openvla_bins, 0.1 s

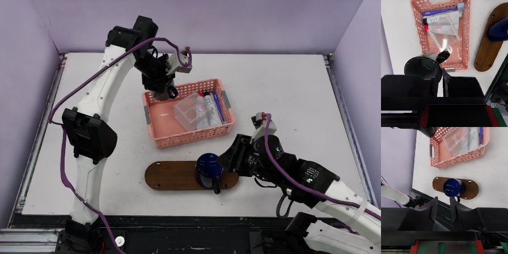R 97 88 817, -52 -27 81, 81 15 57, 35. L -90 -122 951, 50 35 79, 12 88 -46, 6. Camera 952, -1 -52 -86

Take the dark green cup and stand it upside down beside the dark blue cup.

128 124 129 123 122 134 106 129 130 121 129 133 125 0
